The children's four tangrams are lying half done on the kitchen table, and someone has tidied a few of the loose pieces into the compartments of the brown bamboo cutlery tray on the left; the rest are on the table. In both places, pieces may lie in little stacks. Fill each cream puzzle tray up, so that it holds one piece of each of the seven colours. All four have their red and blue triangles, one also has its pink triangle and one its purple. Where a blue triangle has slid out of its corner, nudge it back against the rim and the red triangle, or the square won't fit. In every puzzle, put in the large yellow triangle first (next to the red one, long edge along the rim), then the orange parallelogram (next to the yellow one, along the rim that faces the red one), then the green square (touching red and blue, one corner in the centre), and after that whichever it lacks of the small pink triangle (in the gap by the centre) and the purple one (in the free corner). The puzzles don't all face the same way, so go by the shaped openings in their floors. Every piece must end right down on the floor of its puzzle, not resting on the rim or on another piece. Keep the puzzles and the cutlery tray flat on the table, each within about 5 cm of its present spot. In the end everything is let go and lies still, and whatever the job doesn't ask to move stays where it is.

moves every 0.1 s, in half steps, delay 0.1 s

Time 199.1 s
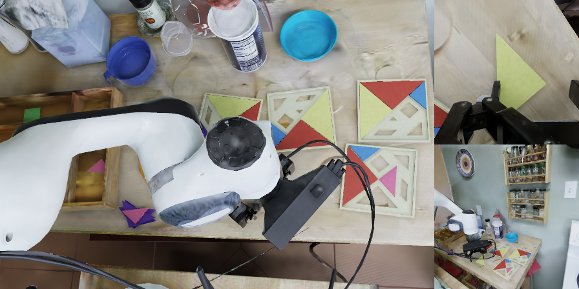C568 R475712289499600499431498428077e400570242

R508492515
R503496506
hold
hold
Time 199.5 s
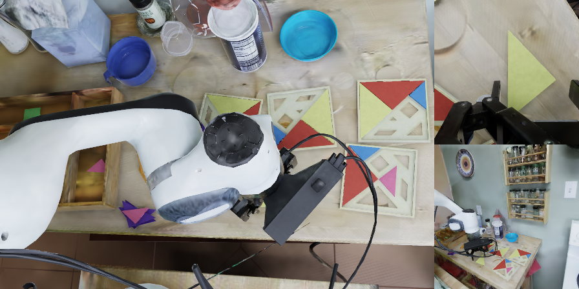C568 R477710291501600501430501428077e399571242

R496502498
R496502498
R496502498
R496502498
R496502498
R496502498
hold
